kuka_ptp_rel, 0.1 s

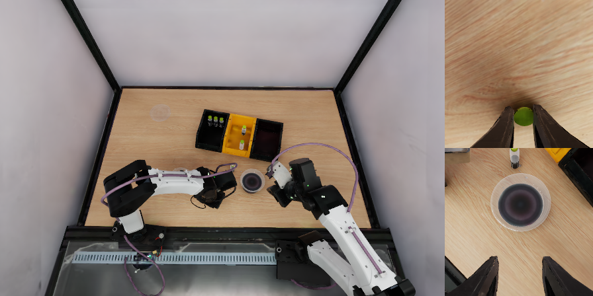R joints 27 50 43 -51 -13 -19, 186 -169 159, 37 43 -83, 76 -65 1, 35. L joints -59 100 54 -41 -3 -39, 158 52 15, 9 -3 -100, -35 -94 0, 15. Camera -133 -22 968, 49 5 -87, 11 -99 0

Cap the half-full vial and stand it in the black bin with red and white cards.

R: GRIP(36.0)
L: PTP_REL {A1 0.12, A2 -1.34, A3 2.86, A4 -4.28, A5 0.01, A6 0.10}
L: GRIP(0.0)
